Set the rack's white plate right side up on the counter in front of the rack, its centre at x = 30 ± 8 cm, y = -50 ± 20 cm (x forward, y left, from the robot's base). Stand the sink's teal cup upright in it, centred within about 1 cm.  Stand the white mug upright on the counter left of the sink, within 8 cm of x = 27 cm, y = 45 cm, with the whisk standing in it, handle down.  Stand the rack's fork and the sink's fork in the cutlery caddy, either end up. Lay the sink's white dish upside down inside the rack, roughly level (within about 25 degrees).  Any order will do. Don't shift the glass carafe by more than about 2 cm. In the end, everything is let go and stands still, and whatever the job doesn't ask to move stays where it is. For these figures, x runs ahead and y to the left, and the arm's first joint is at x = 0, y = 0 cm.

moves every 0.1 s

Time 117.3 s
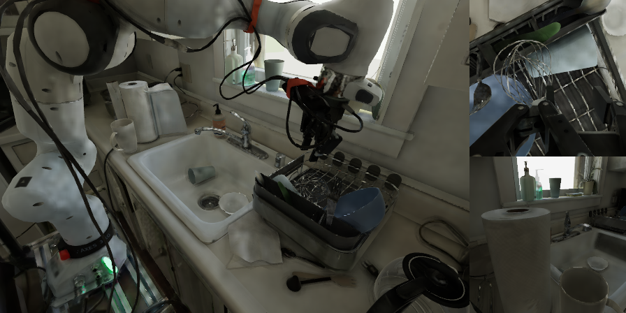C533 R549582379487599506473490596042e440509362

R543529507481478495500
R539526506483480496500
R534522504485483496500
R527515501489488498500
R523512500491490498500
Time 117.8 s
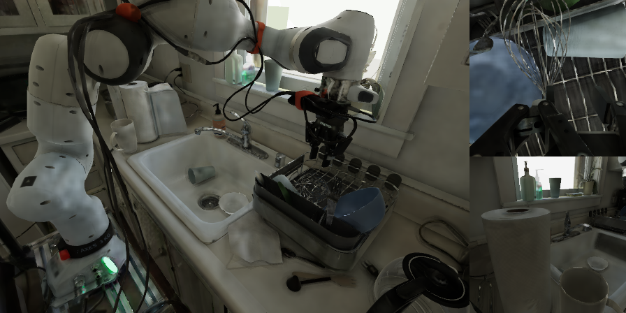C533 R558590383492599487455508589042e446514368

R522511499491491498500
R521511499492491498500
R520511501492491499500
R519511501492491499500
R518511501493492499500
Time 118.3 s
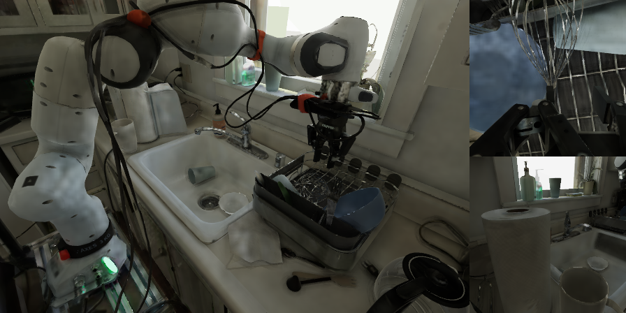C533 R562592383496598480449515585042e449516370

R518511501493492499500
R517510500493493499500
R515508499494494499500
R513506498496495500500
R511505498496496500500
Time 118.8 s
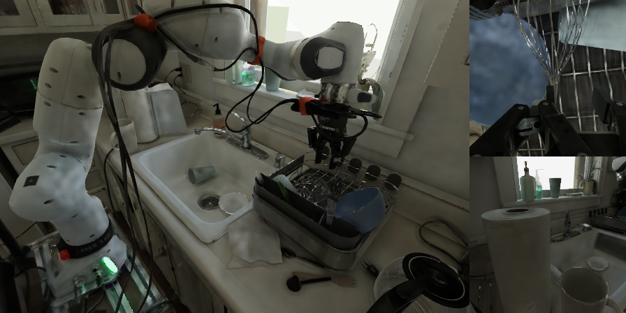C533 R563594384498597477446518582042e450518371

R511504497497497500500
R510504497497497500500
R509505498497497501500
R506504499
R503502499
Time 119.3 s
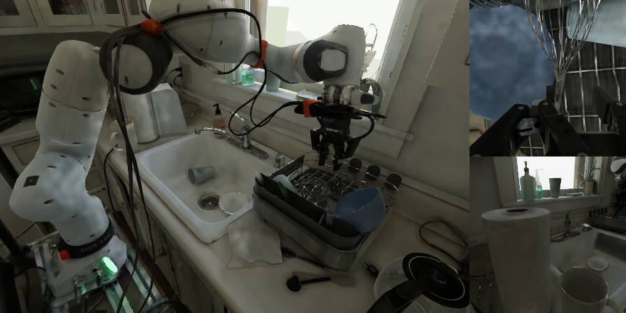C533 R566595384499597474444521580042e452519372

hold
R497497499
R496496499
R496497499
R497499499
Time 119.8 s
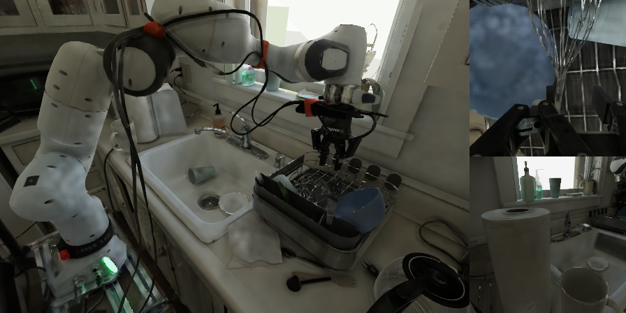C533 R567595384498596474443521580042e453520372

R497500499
R498500500
R498500500
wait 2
R498513496
R498525491501499499500
R498537488
R500544487
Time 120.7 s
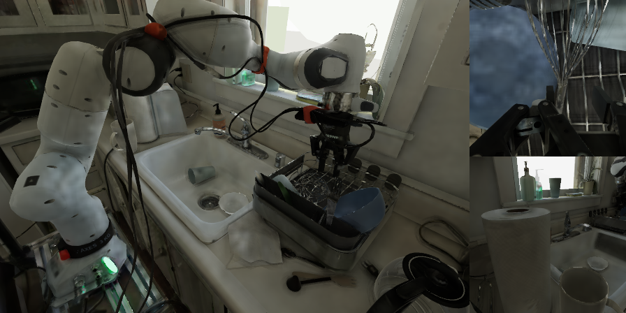C533 R566601381497596473443521580042e453520372

R500546487
R500545488
R501537491
R502528493
R502518496
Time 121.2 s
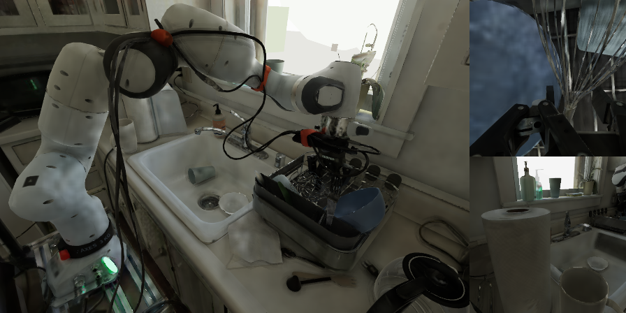C533 R565614378497596473443520579042e454521371

R503512497
R503508498
R504506499
R504505499
R504505499
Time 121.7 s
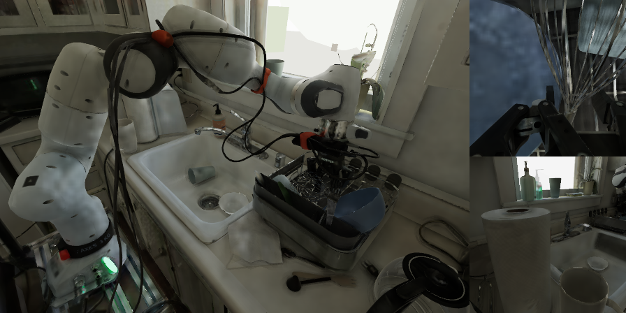C533 R565616377497596473443520579042e454521371

R504505499501500498460
R504505499501500498460
R502504499501500498462
R502503499501500499468
R502503499501500499468
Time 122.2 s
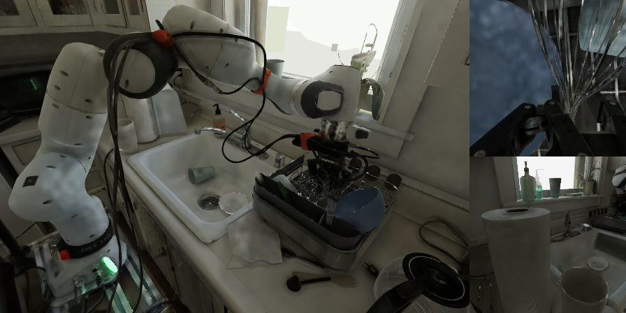C533 R565616377498596474443520579032e454521371

R502503500501500499468
R502503500
R501503500
R501503500
R501503500
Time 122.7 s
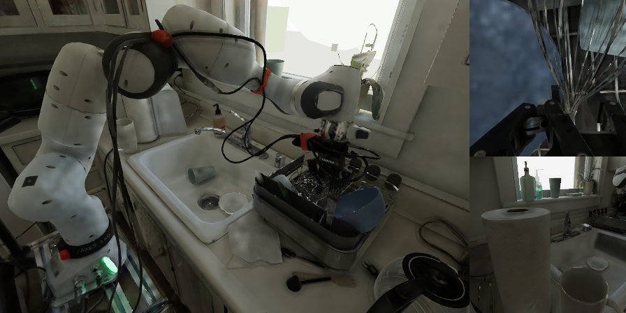C533 R565616377498597474443520580032e453521370

R494498496
R488492493
R477483488
R467474482
R459462480
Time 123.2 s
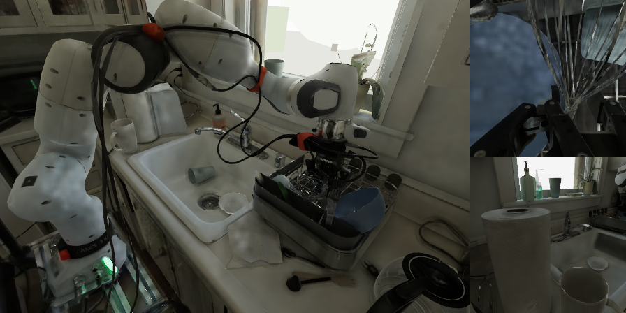C533 R563613374499597475443521580032e450517369

R456452482
R458438490
R459426496
R457422499
R454423501
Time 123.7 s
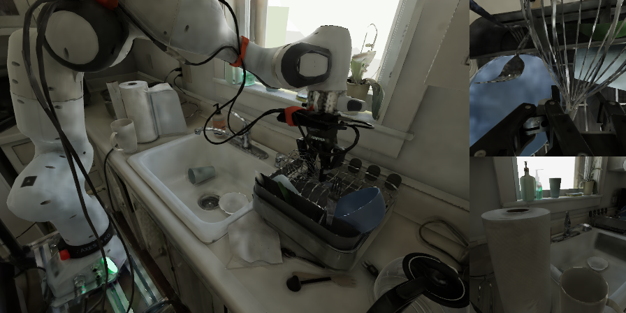C533 R553595371501597475443521580031e438508365

R449427503
R446431504
R444432504
R444432504
R444431504
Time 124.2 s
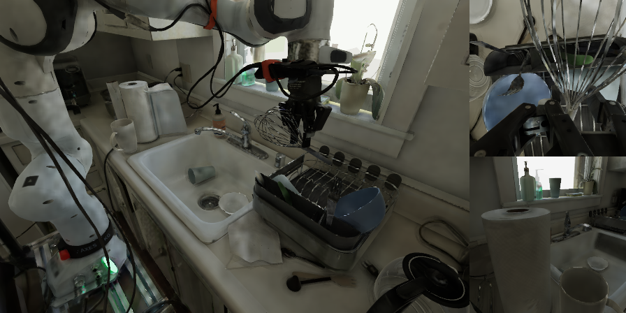C533 R537567372501597475444521580031e421501362

R444431503
R458450503
R472469502
R484486501
R490495501499499503490
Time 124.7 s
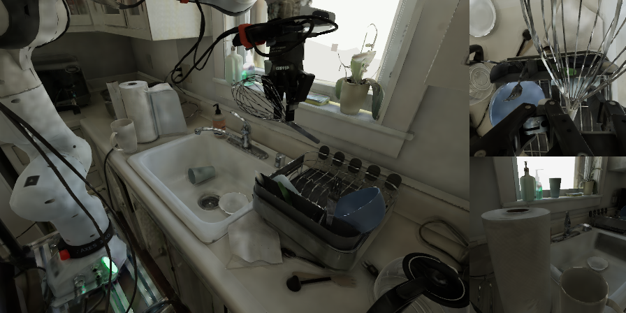C533 R527553373502597475444521580031e412498360

R491497501499499504490
R491496501499499503490
R493495502
R496495501
R498494500
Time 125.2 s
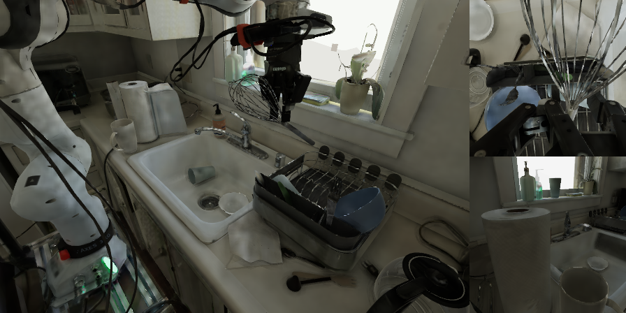C533 R525553373499597474442521579031e412498360

R500495499
R500496499
R500498500
hold
hold
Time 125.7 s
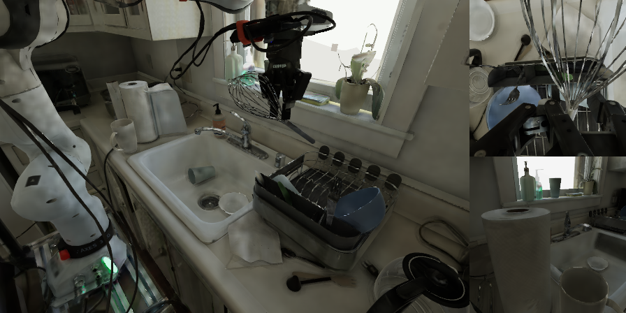C533 R525552373499597474442520579031e412498360

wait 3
R500501503e501500501
R498502512501501500490e500500501
R496505527503502499490e499500502
R492508546506504498490e497500503
R487511565509506497490e496499503
R480514581512508497490e494499504
R473517593514509497490e491499503
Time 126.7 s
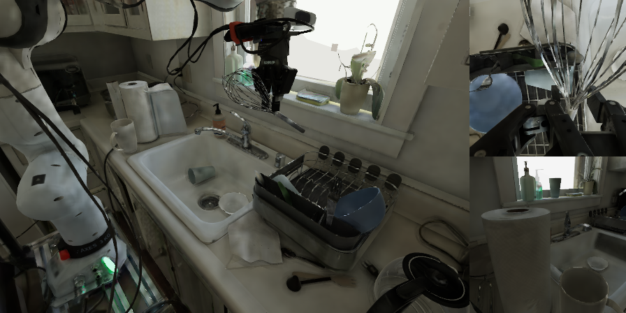C533 R521554392500598480445516582031e411498362

R465518602516511498490e489498503
R454518609517513499490e487498501
R442517613518515501490e485498500
R429516615518516504490e483498498
R417515613518518507490e482498496
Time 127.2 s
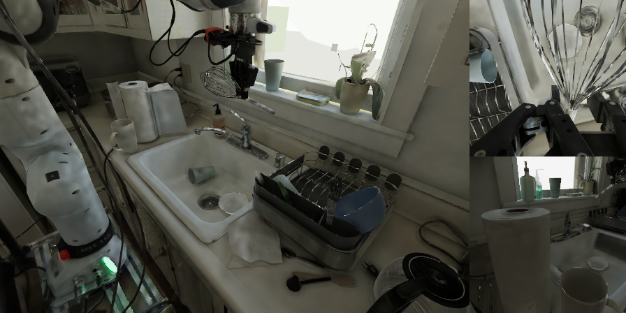C533 R501558435497600499456499590031e408498364

R407513609518519509490e482498495
R397511603516521512490e482498493
R425508568512516509490e485498492
R419507562510517512490e486498491
R408505561510519515490e486498490
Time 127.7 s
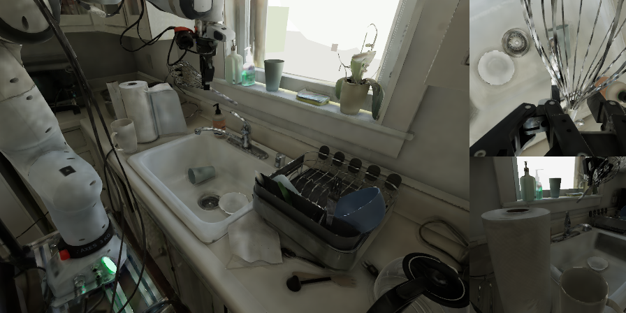C533 R468560469485598515473481594031e404497364

R387504566509522519490e486498489
R373504564507523521490e486498488
R368503554504523523490e487498487
R371501541501523524490e488499486
R377500529498523525490e490499485
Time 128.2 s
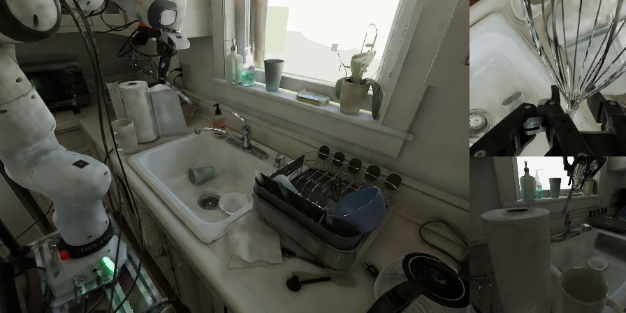C533 R420560492465590525500473596032e400497363

R384500519495522524490e491499485
R392500510493521524490e493499485
R400500504492520522490e494499485
R411500499491519520490e496499485
R422500495491518518490e497500485
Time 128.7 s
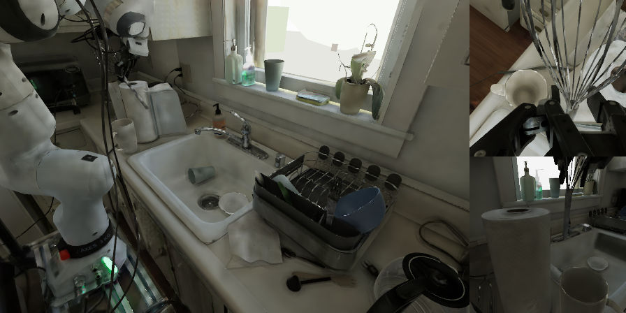C533 R379559496447581525523486596032e398497360

R434500493491517516490e497500486
R448500492492515514490e498500487
R462500493493513512490e499500489
R476501495495511509490e499500490
R489502498497509506490e499500492
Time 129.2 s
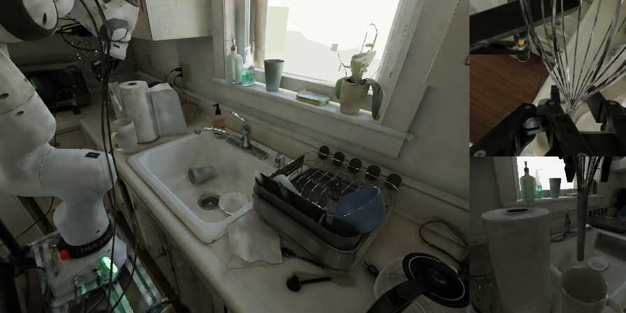C533 R361558494439576523532497595032e398497358

R496502499498508504490
R499502500498508504490
R500502501499507504490
R500502501499507503490
R500502501499507503490
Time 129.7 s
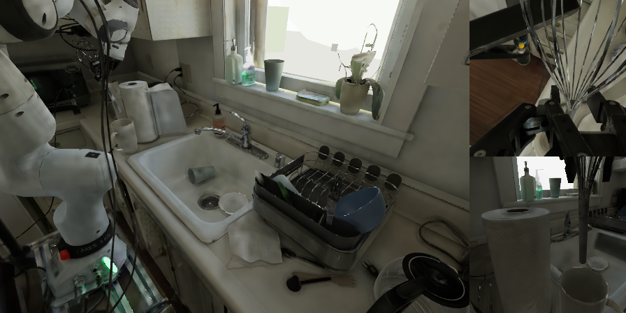C533 R360558494439575524535499594032e398497358

R500502500499505502490
R500501499500503502490
hold
hold
hold
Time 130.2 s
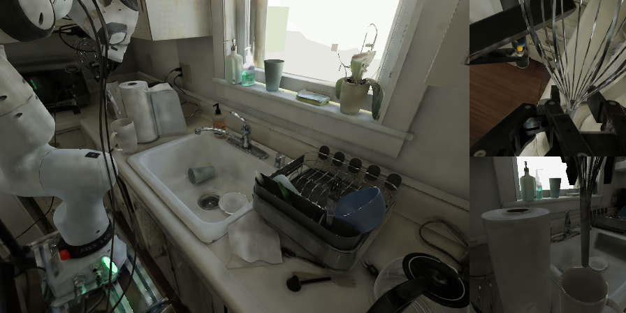C533 R360559494438574526539500592032e398497356

hold
hold
hold
hold
R501515501
R503530500500500499490
